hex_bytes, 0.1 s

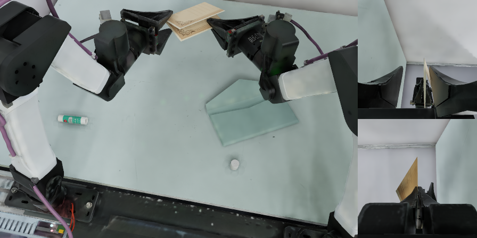R 86 514 572, -50 3 86, 1 100 -3, 1. L -33 532 591, 41 7 91, 4 -100 5, 50. Camera 689, 0 87 50, 100 0 0

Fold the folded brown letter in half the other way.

800800800800800800FFF7F18067F980080080068D
